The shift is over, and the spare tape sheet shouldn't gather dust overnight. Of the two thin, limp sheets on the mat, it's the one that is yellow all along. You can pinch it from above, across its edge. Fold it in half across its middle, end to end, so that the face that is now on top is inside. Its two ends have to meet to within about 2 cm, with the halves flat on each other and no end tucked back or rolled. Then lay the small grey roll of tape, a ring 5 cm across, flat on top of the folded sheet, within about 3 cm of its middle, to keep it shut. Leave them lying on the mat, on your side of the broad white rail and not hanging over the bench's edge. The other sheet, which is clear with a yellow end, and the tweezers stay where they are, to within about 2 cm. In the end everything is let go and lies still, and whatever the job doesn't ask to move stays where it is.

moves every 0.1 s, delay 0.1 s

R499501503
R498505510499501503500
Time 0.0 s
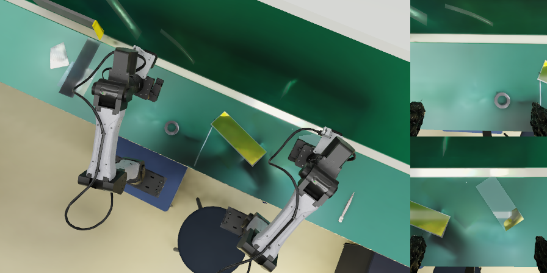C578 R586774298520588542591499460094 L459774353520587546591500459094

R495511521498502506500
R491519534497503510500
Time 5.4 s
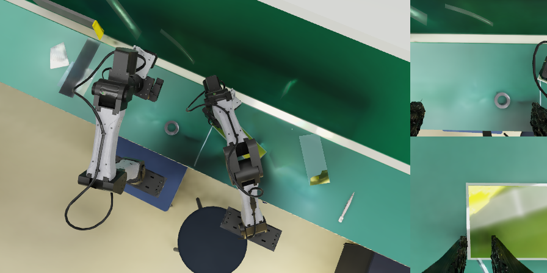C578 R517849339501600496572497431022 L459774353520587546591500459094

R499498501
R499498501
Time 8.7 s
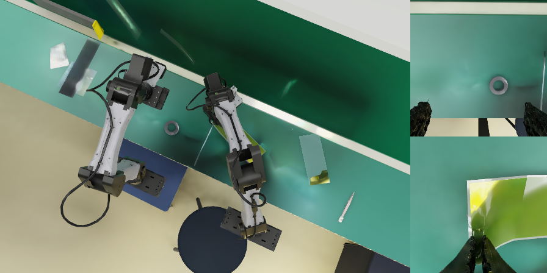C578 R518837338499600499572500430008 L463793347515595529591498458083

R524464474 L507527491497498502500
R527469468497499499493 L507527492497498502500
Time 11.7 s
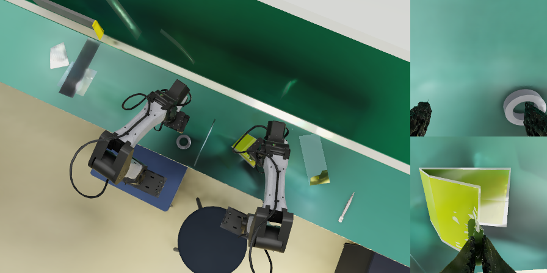C578 R551835304485598510571518431008 L473839333503600501592498461083

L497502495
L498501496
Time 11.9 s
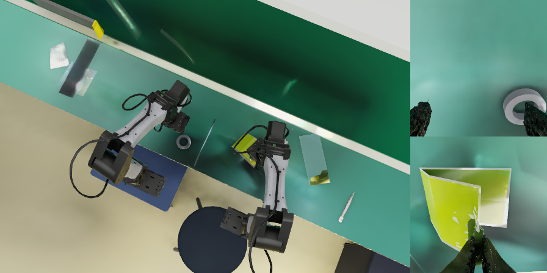C578 R551835304485598511571518432008 L473839333502600501592498461083

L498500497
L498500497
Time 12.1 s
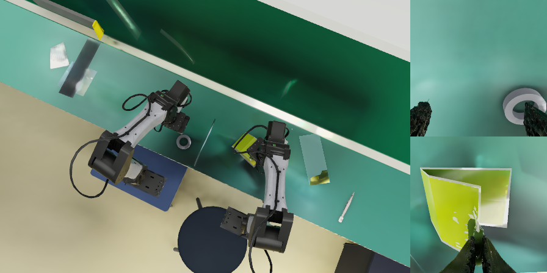C578 R551835304485598511571518432008 L473839333502600501592498461083

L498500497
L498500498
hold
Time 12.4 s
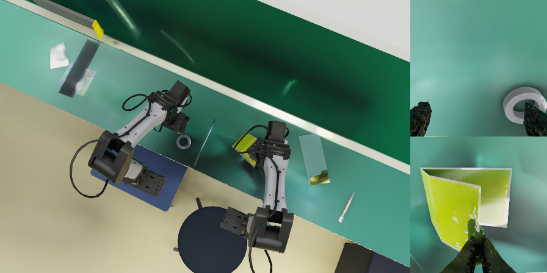C578 R551835304485598511571518432008 L473839332502600500592498461083

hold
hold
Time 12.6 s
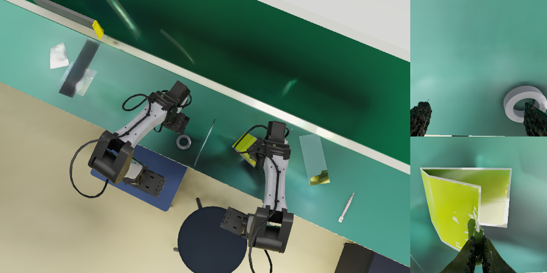C578 R551835304485598511571518432008 L473839332501600500592499461083

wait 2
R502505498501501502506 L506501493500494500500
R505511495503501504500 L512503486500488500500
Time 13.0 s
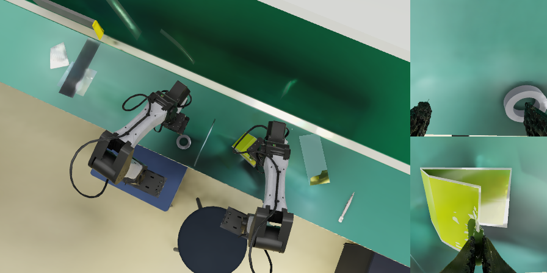C578 R551835304485598511571519432008 L473839332501600499592499462083

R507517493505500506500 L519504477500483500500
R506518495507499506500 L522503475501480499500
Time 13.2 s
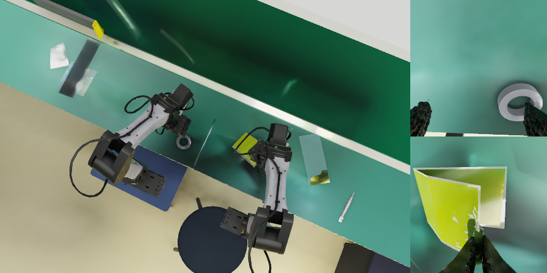C578 R553838301482598512568521430008 L476840327500600498594499466083

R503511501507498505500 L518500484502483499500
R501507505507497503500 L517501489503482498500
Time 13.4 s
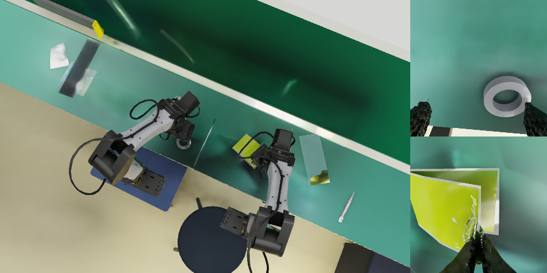C578 R553842299479597513567524430009 L479841322498600497596501472083

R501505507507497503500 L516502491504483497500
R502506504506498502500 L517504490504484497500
